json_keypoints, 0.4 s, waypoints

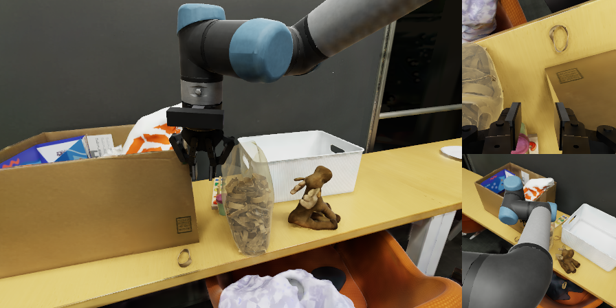R 664 257 219, 16 0 -99, 57 81 9, 28. Camera 248 447 420, 79 -50 -34, -55 -84 -4
{"arm": {"points": [644.5, 257.4, 337.6, 650.0, 238.0, 216.9, 677.5, 276.8, 221.4]}}

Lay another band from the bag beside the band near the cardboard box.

{"arm": {"points": [654.0, 222.2, 391.8, 651.0, 204.5, 270.8, 683.7, 238.6, 274.3]}}
